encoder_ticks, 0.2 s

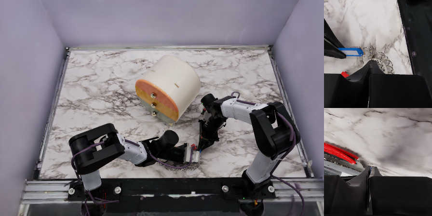R joints 24 100 53 -46 -25 30, 172 -127 23, -24 36 -90, -16 -93 -33, 3. L joints -66 101 34 40 27 21, 111 -94 36, -8 -90 -43, -98 15 -11, 3. Camera -164 38 965, 49 0 -87, -1 -100 0
2322,3189,2647,1520,1764,2393,3,1298,3202,2430,2498,2352,2282,3

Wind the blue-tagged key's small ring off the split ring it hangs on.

2323,3194,2638,1543,1763,2394,0,1298,3204,2428,2499,2353,2283,0
